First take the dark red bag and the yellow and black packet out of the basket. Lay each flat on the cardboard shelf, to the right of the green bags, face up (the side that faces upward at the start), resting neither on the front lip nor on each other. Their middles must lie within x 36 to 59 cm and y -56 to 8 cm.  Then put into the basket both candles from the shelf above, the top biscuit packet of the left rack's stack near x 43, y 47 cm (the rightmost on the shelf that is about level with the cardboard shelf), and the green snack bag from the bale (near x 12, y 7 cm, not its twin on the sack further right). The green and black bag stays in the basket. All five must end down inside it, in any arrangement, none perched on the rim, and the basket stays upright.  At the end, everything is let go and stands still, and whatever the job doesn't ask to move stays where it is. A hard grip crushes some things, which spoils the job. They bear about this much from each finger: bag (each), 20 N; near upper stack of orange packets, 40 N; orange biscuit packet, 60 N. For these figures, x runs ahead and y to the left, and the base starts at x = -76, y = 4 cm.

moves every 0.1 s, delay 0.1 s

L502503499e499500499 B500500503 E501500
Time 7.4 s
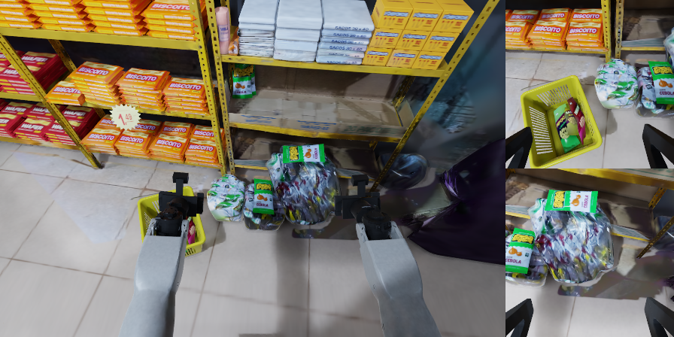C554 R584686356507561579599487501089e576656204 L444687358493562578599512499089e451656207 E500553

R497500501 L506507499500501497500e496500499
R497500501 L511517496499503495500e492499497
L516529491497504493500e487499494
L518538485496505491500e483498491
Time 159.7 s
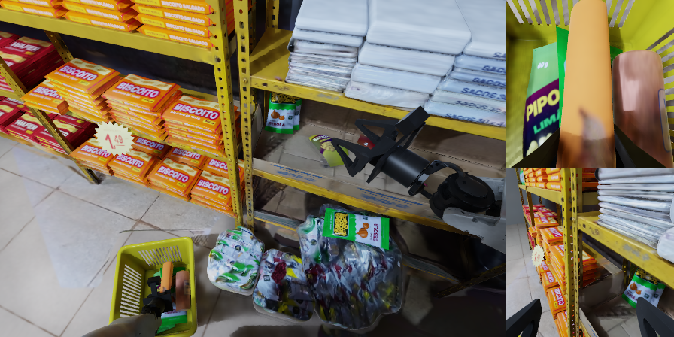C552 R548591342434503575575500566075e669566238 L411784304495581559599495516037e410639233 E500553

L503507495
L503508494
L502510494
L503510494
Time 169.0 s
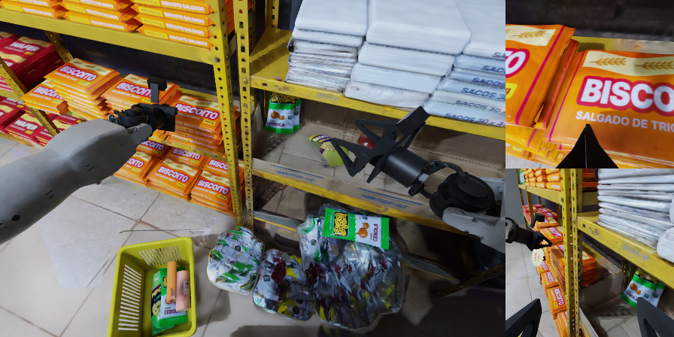C552 R548591343434503575575500566075e669566238 L438631405509554584598508484000e379590265 E500553

L516494525
L514498530498501499500
L509502536497499500500
L511497526
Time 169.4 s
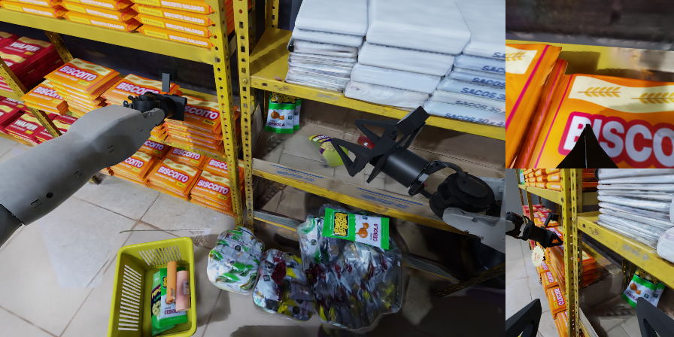C552 R548591343434503575575500566075e669566238 L442632418509557582598508484000e389592276 E500553

L517496525499501500500
L516500529497501500500
L510502536497499501500
L512496525
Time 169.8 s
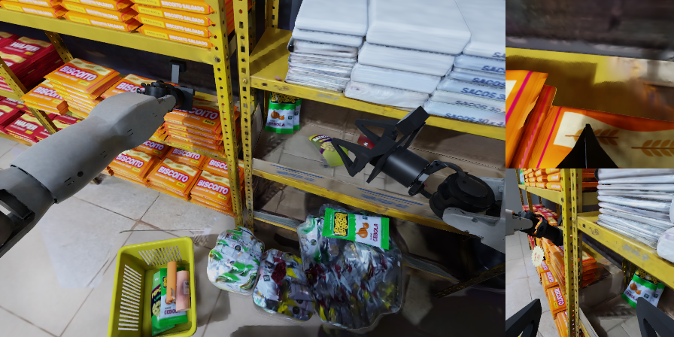C552 R548591343434503575575500566075e669566238 L447633427509559580598508483000e397592284 E500553

L514500522496500500500
L512510523492500501500
L502516521490498502500
L508513514491500501500
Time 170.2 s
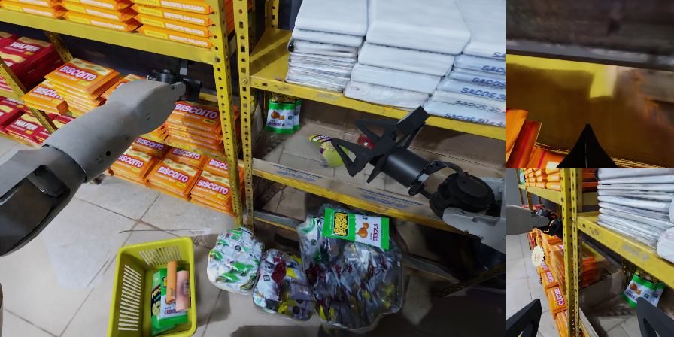C552 R548591343434503575575500566075e669566238 L450635437508565576598508483000e409590293 E500553

L507514510491500501500
L504517509490499501500
L502513500494499501500
L501508491
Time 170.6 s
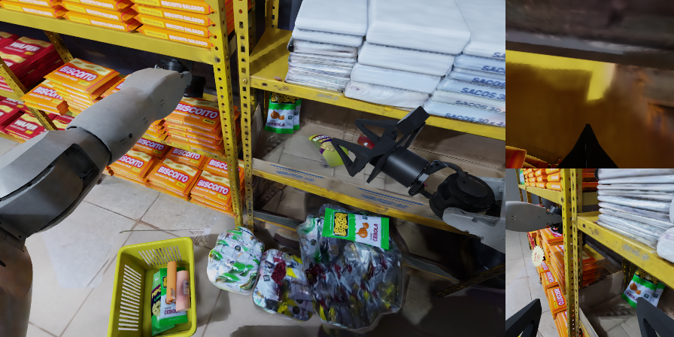C552 R548591343434503575575500566075e669566238 L452639442506572569598508484000e418588300 E500553

L497508485
L493509484
L492509484497500500500
L493510484497500500500e484497492
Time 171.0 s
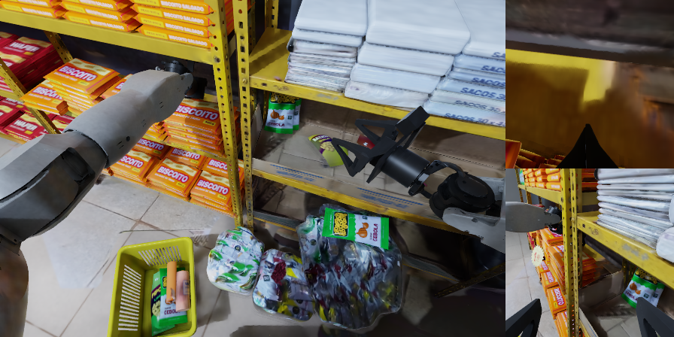C552 R548591343434503575575500566075e669566238 L453638439506572570598508483000e416588299 E500553

L493510483497500500500e483496492
L492509483496500501500
L491510482496500501500
L492511482497500501500
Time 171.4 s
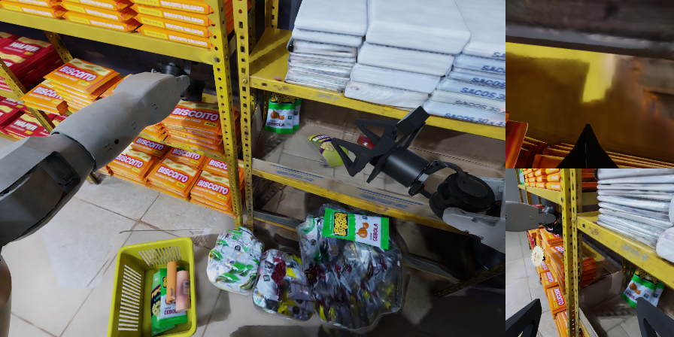C552 R548591343434503575575500566075e669566238 L451638435507572569598508483000e411587296 E500553

L493512482
L492512483497500500500
L493512482497500500500e485496491
L492513482496500500500e485494491
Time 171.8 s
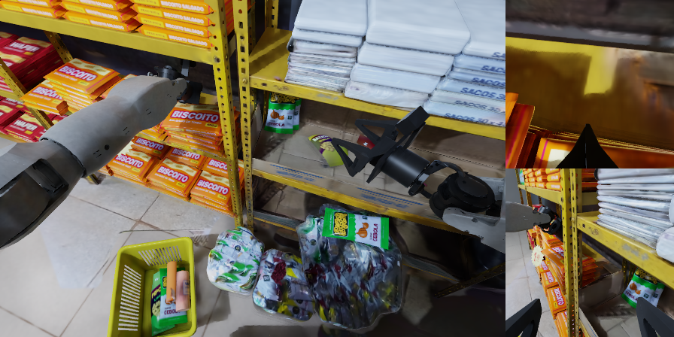C552 R548591343434503575575500566075e669566238 L450637432507571570598507483000e407587293 E500553

L492512481496500501500
L493512481496500501500
L494513485496500501500
L496513489496500500500
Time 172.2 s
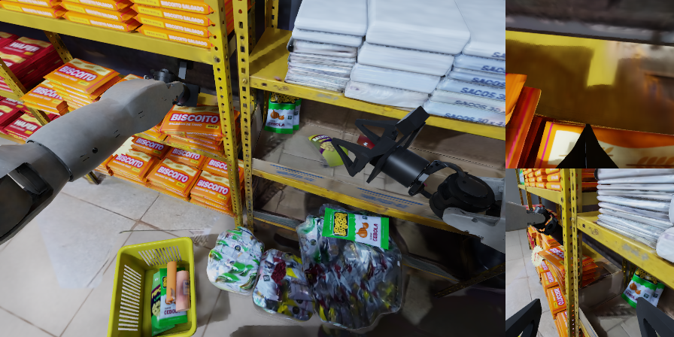C552 R548591343434503575575500566075e669566238 L449637428506571570598508483000e402586291 E500553

L499503495503501499500
L499494498509501499500
L496484492515501498500
L495475486518502497500
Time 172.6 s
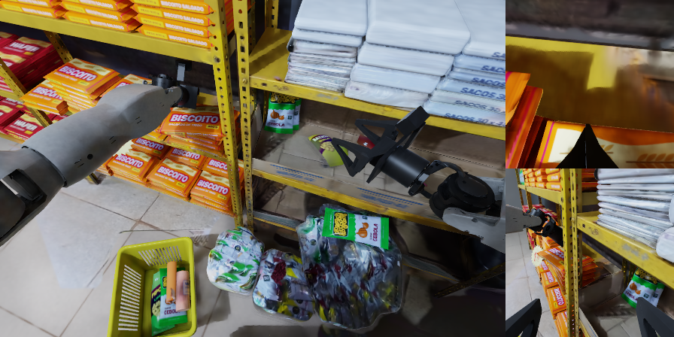C552 R548591343434503575575500566075e669566238 L449636427508565576598507483000e399587288 E500553

L492481481513502500514
L488492481506501504507
L492496484503501504505
L497496487503501503500
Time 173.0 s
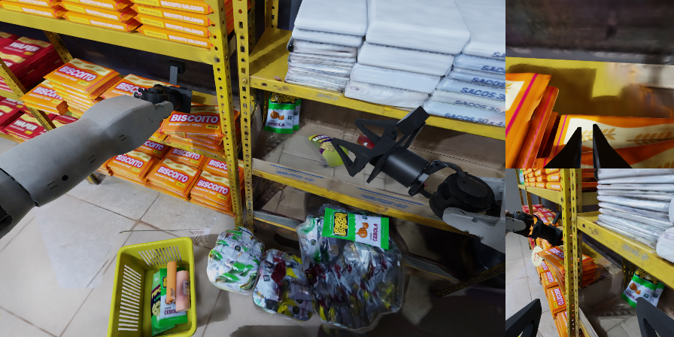C552 R548591343434503575575500566075e669566238 L446630421510552585598511482007e390587281 E500553

L499496489503501502500
L499497491502501502500
L498498491502501502500
L495497492502500502500
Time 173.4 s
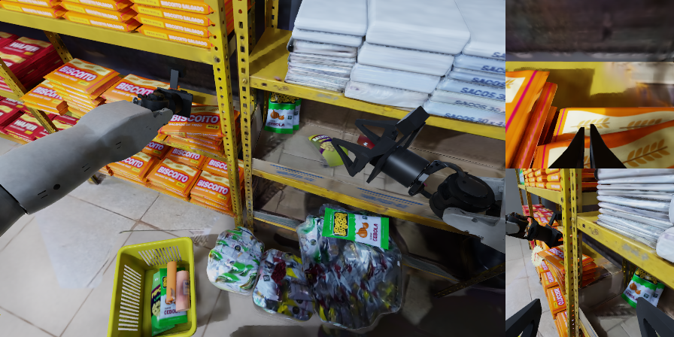C552 R548591343434503575575500566075e669566238 L447628418510549586597515480004e387587278 E500553

L495496492502500502500
L497498494
L499499496
L499499498
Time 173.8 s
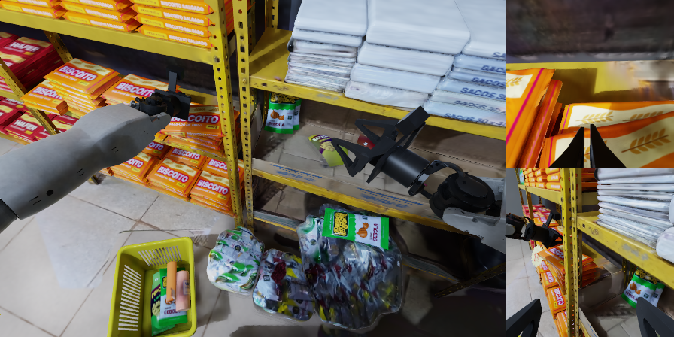C552 R548591343434503575575500566075e669566238 L446628416509548587596517480004e386586276 E500553

L499499499
L499499499
L499498499
L499499499
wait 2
L500498500
L500498500
L500498500
L500498500
L500498500
L497497485503502506505
L494497471506503512505
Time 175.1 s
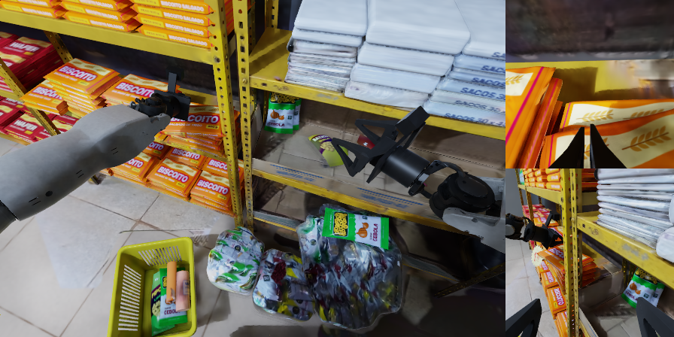C552 R548591343434503575575500566075e669566238 L446628415509547588596519480005e384586275 E500553

L492499471504503511500
L490501470503503511505
L492498468505503513505
L496497471504503511500
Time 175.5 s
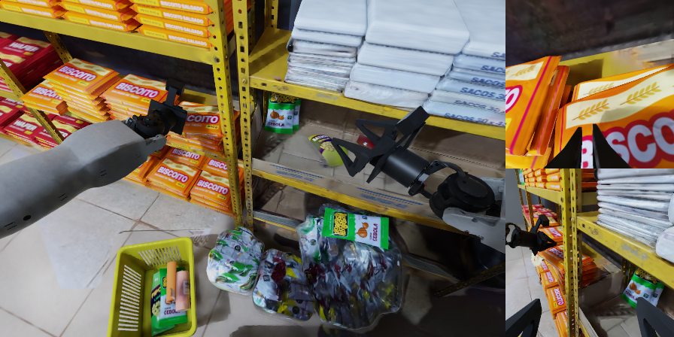C552 R548591343434503575575500566075e669566238 L443628403505541591591536478009e378584268 E500553

L495499471504503511506
L494500467505504514506
L496500472504503511500
L493502477504503512506
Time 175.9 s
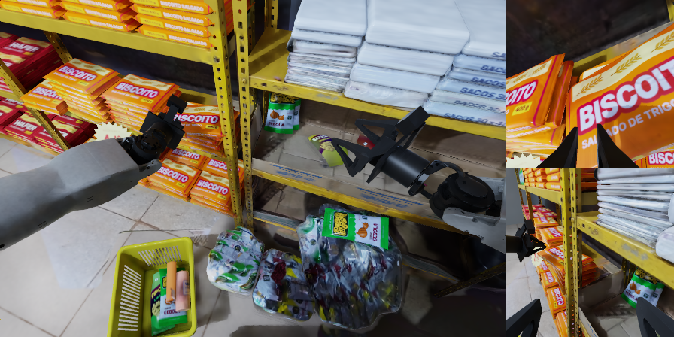C552 R548591343434503575575500566075e669566238 L442627391504535594581553477015e372581260 E500553

L493501480506504516506
L497504483506505518509
L496506489506505518507
L496505496507505518510
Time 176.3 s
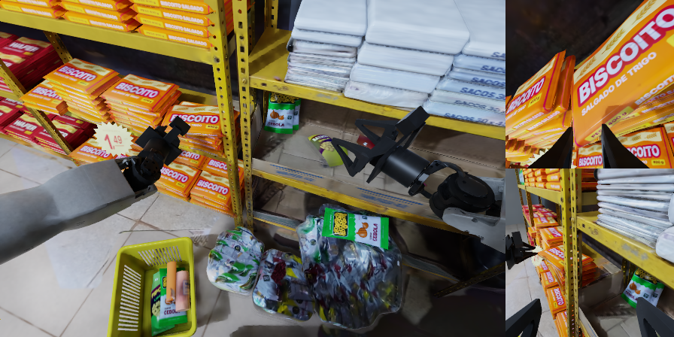C552 R548591343434503575575500566075e669566238 L441630383503528596566572477024e369580255 E500553

L496505499507504517507
L494506501507503517510
L496506500507504518507e502506498
L498507500506505518510e502508497
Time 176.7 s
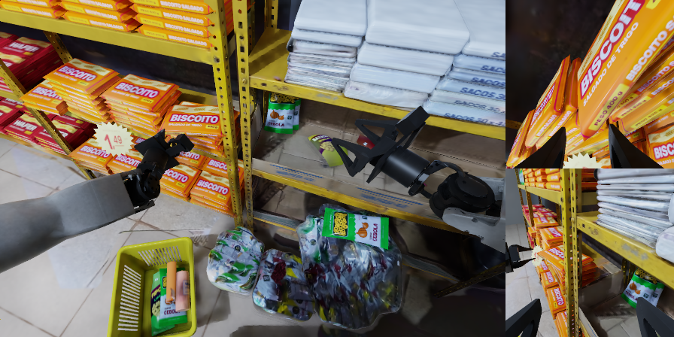C552 R548591343434503575575500566075e669566238 L439632381503518598544588483036e369580255 E500553

L499511498506505517507
L499513497502502510500
L499508499502502509507
L500502501505503512507
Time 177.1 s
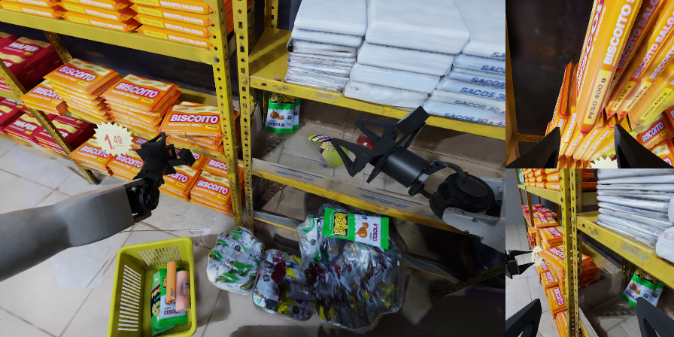C552 R548591343434503575575500566075e669566238 L438636380506512599524596487044e369583254 E500553

L499501502505503512500e502506498
L498504501504503511507e502507496
L498509498504503512507
L498514496502502512500
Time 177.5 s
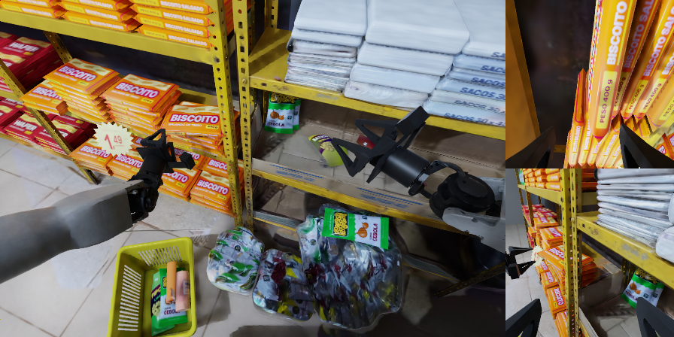C552 R548591343434503575575500566075e669566238 L438635381510504599508600495053e370584253 E500553

L500507499501501506500
L501499502
L501497503
L500498502
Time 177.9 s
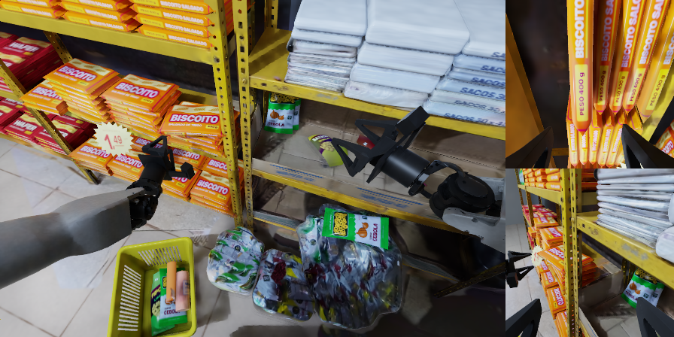C552 R548591343434503575575500566075e669566238 L437640379511504599500600496055e370585253 E500553

L501498502
L501497502
L500497501
L500498500
hold
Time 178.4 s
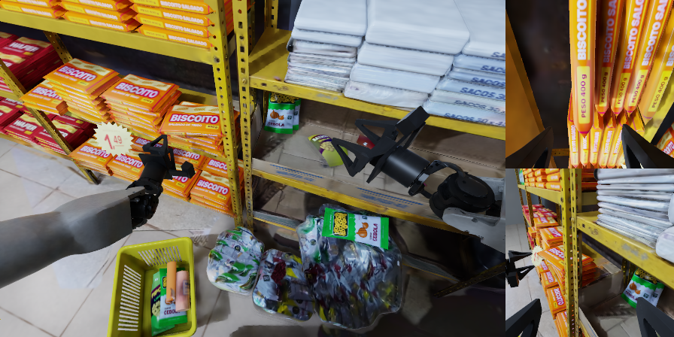C552 R548591343434503575575500566075e669566238 L437639380511504599500600496055e370585254 E500553

hold
L501498512500502500500
L502497523500503500500
L502495528
L506493525501502500500
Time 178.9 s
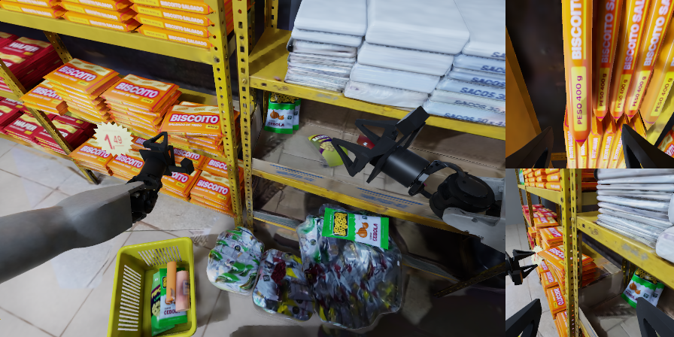C552 R548591343434503575575500566075e669566238 L437640385513504599499600496055e371585256 E500553

L506496519e508508508
L504498516e507508506
L503503512
L504508510
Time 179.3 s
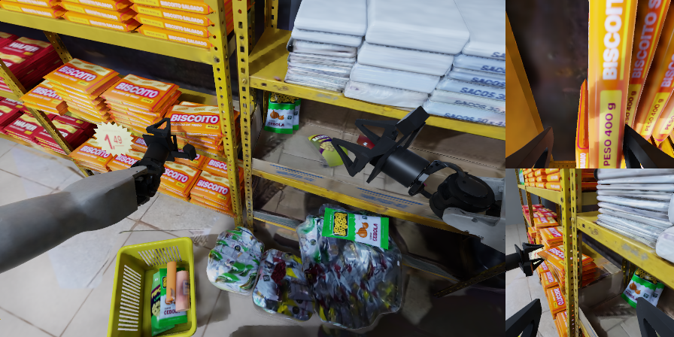C552 R548591343434503575575500566075e669566238 L438636394514502599499600498055e375588260 E500553

L504502507499501500493
L503499503500501500493
L501498500500500500486
L499499500500500500486
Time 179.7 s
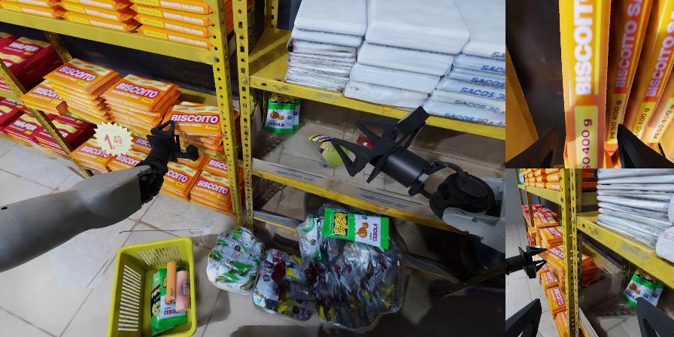C552 R548591343434503575575500566075e669566238 L440639396515503599499600497046e376589262 E500553

L499499500500500500486
L499498500500500500486
L499498500500500500486
L500498500500500500486
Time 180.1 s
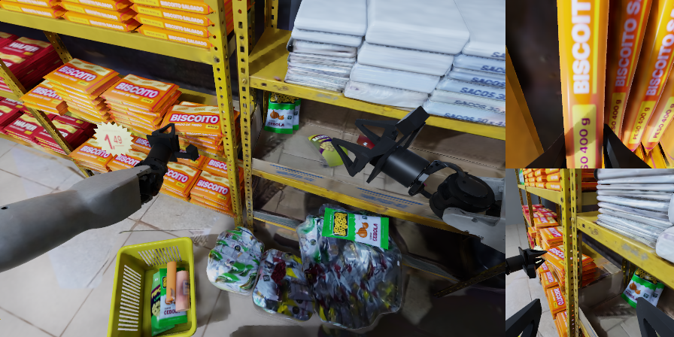C552 R548591343434503575575500566075e669566238 L439639396515504599499600497025e376589262 E500553

L501498500500500500493
L501498500500500500493
L500487499500500500493
L499476498
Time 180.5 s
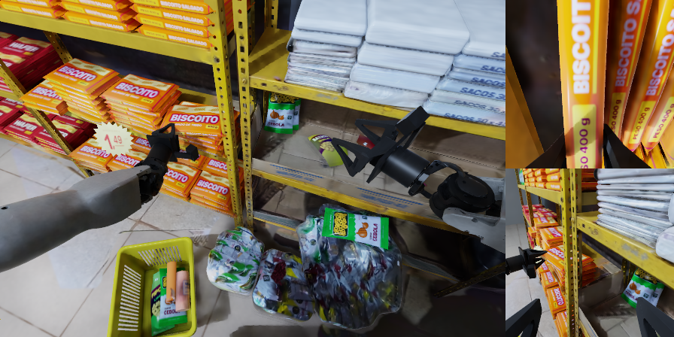C552 R548591343434503575575500566075e669566238 L439639396515504599499600496024e376588261 E500553

L500467497
L498460498
L488459497504500500490
L478461494504500500490
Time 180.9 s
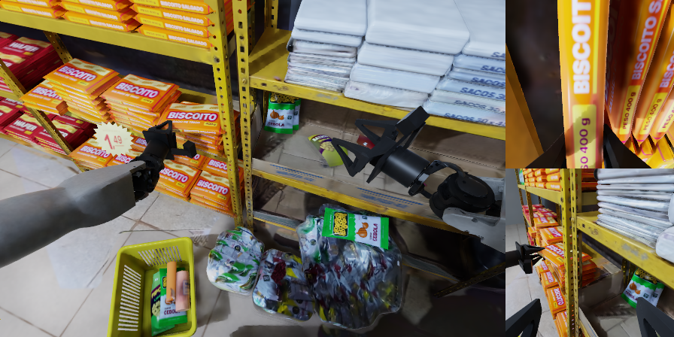C552 R548591343434503575575500566075e669566238 L439633394514508599499600492024e373584259 E500553

L467472491503500500490
L461480489
L471486492
L476486486503500500490
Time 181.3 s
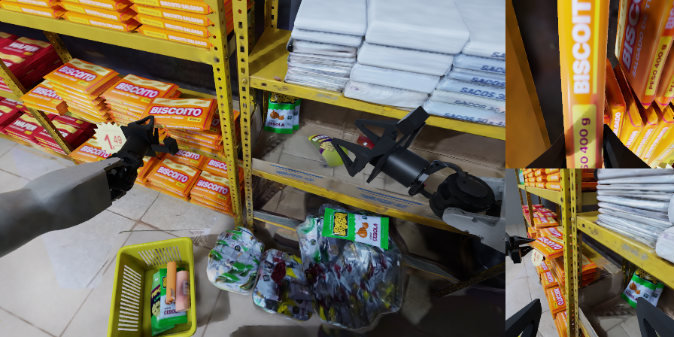C552 R548591343434503575575500566075e669566238 L426626390514508599498600493024e367579252 E500553

L478486480503501499490
L481486479503501499490
L477487475503499500490
L480487470503499500490
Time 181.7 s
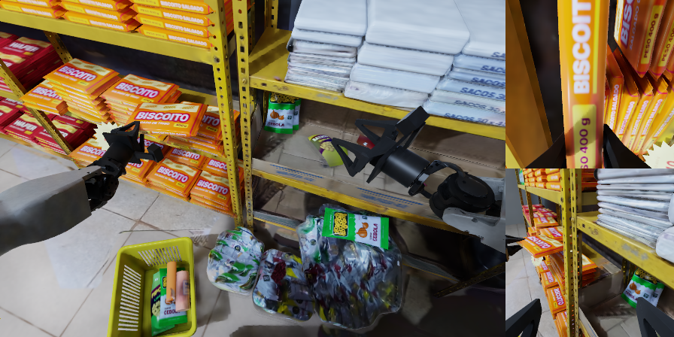C552 R548591343434503575575500566075e669566238 L419625383515507599499600493024e363574243 E500553

L486488468
L491489478
L492489483
L494487485503500500490
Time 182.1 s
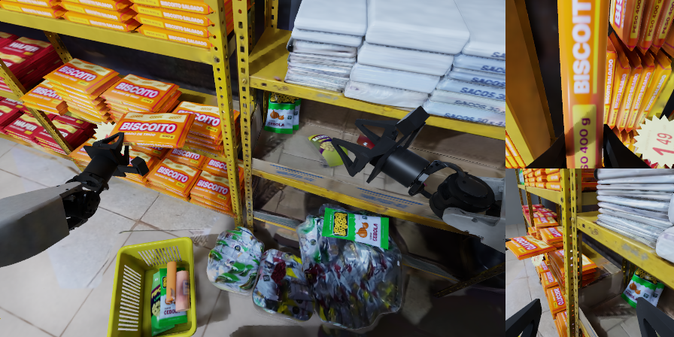C552 R548591343434503575575500566075e669566238 L412625372514508599498600492024e359570234 E500553

L497487485503501499490
L496489487503501499490
L494489490503500500490
L497489492503500500490
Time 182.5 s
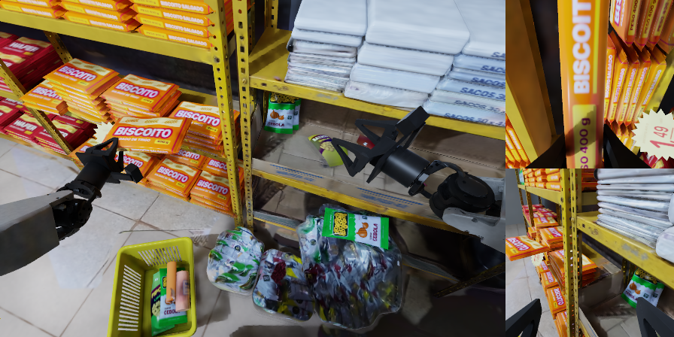C552 R548591343434503575575500566075e669566238 L411625366515508599499600493024e357567230 E500553

L499488494503500500490
L499488494503500500490
L498488494503500500490
L497489494503500500490
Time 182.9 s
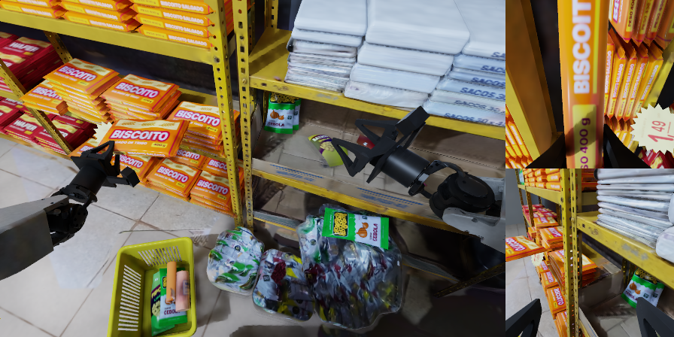C552 R548591343434503575575500566075e669566238 L409624363514508599499600492024e357566227 E500553

L499489496503501500490
L501489499503501500490
L502489501504501499490
L503489501503500499490
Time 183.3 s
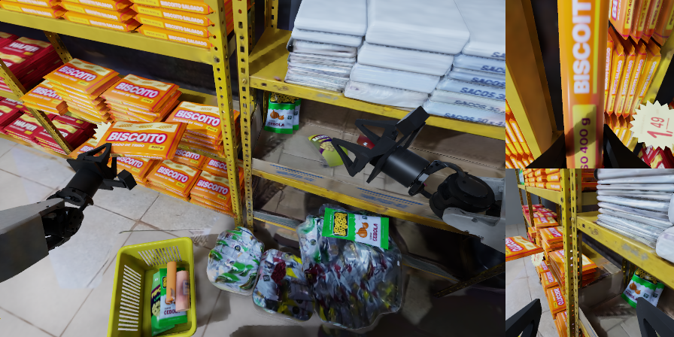C552 R548591343434503575575500566075e669566238 L408624362514508599498600492024e356565226 E500553

L503490502
L502490502
L502491502
L501492501
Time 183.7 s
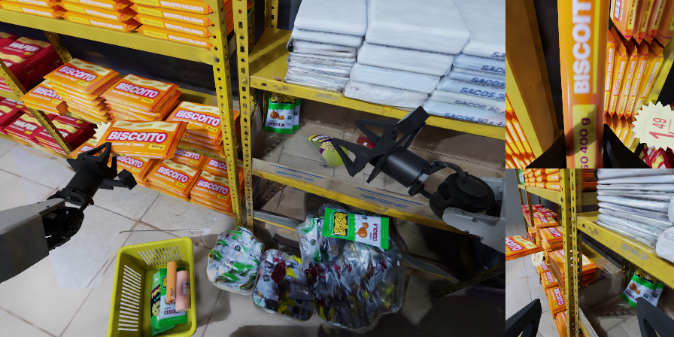C552 R548591343434503575575500566075e669566238 L409623362514506599499600494024e356565226 E500553

L501495501
L500497500
L500497500
L500497500
L500498500
L499498500
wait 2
L499510490498497497490
L498521481495494494490
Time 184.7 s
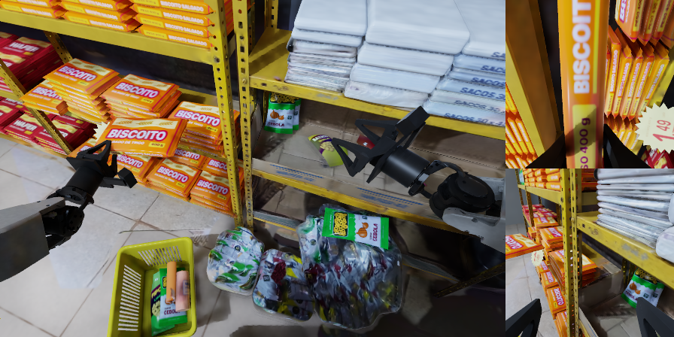C552 R548591343434503575575500566075e669566238 L409622362514505599500600495024e356565226 E500553

L498532473492493492490
L499526479493496495490
L499524480494496495490
L498522480495494494490
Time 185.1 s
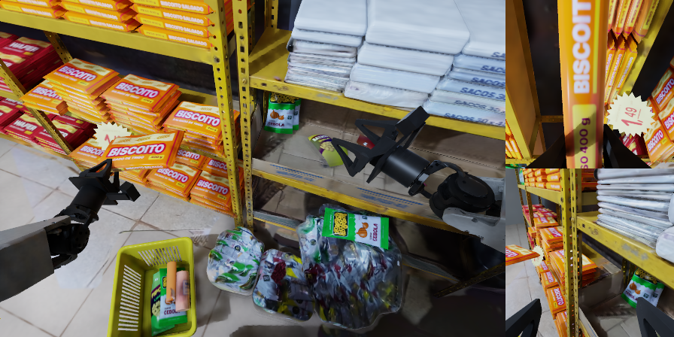C552 R548591343434503575575500566075e669566238 L408632354506512599510599487024e356565224 E500553

L499528475493493492490
L500526479493496495490
L501523480494496495490
L499523480495494494490
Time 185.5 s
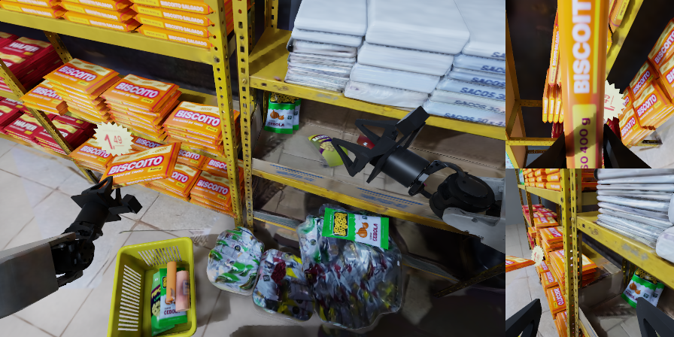C552 R548591343434503575575500566075e669566238 L407641346499520598520596481024e356566222 E500553

L499530475493493493490
L501526480494496495490
L502524481495496494490
L503524482495495493490
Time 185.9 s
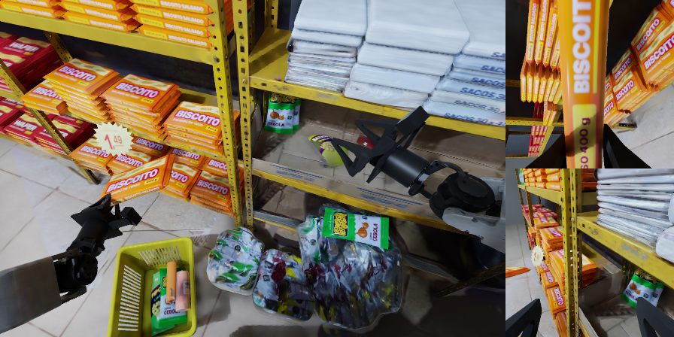C552 R548591343434503575575500566075e669566238 L405650338491527596530592476024e356566222 E500553

L503531477493494492490
L504525481494496494490e501508496
L504523482495496494490e502508496
L502528479494495493490
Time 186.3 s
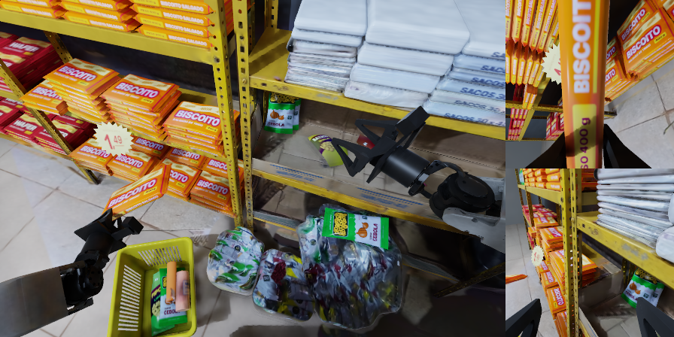C552 R548591343434503575575500566075e669566238 L404658332486534593539588474024e356569222 E500553

L501542469490493490490
L503536475491496493490
L502527482494497495490
L500524486496495493490
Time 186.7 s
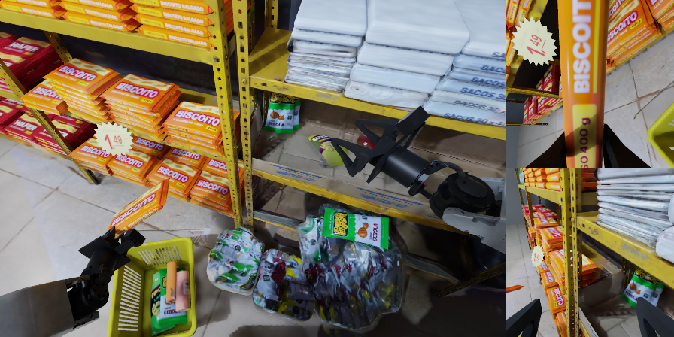C552 R548591343434503575575500566075e669566238 L404671323482545588550581469024e357571221 E500553

L499531481494493492490
L502526483494496494490e503510497
L502527483494496494490e503511496
L501531480494495493490
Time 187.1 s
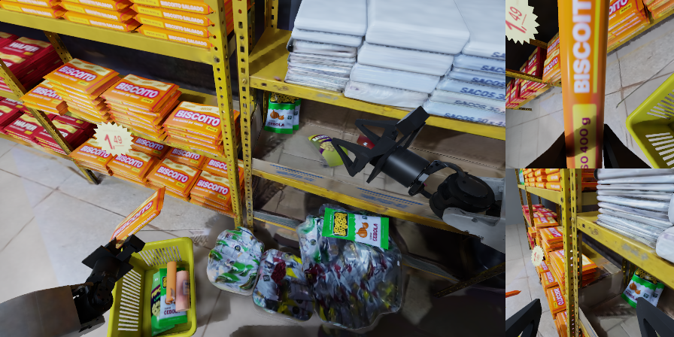C552 R548591343434503575575500566075e669566238 L403679319479551583560574469024e358575222 E500553

L500542472491493491490
L500533477492496494490
L503527484494497494490
L503526487496495493490
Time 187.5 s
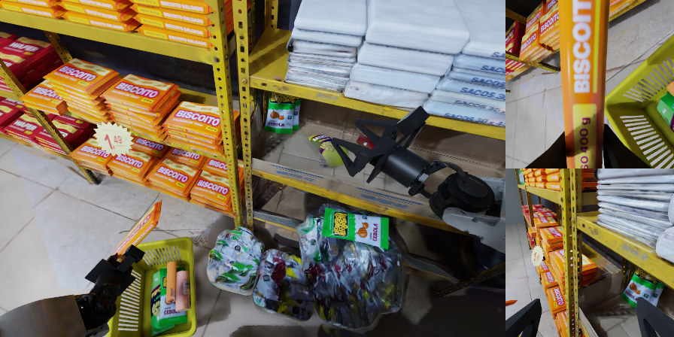C552 R548591343434503575575500566075e669566238 L402691311477561576569565468024e359579221 E500553

L500534482494493492490
L501528483494496494490
L502528483494497494490
L502531484494495492490e505514496
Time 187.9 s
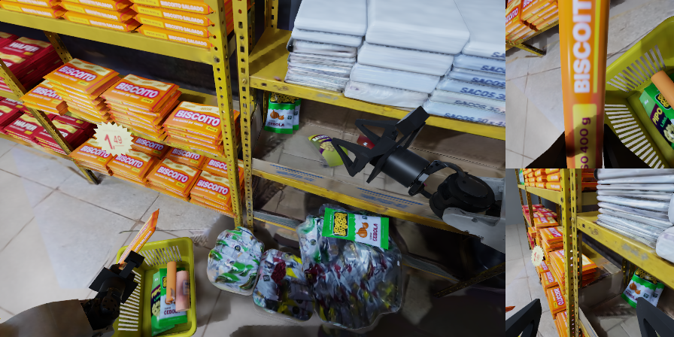C552 R548591343434503575575500566075e669566238 L402701306476568570577557471024e360583222 E500553

L499535483493493492490e506517495
L500530482494495494490
L503536475492496493490
L504537478492495491490
